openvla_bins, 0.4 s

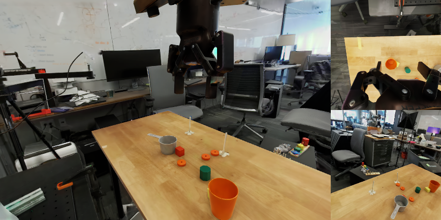R 53 -26 320, -3 98 18, -54 -17 83, 88. Camera 425, -5 -95 -31

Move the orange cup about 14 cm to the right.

148 153 148 135 138 125 255
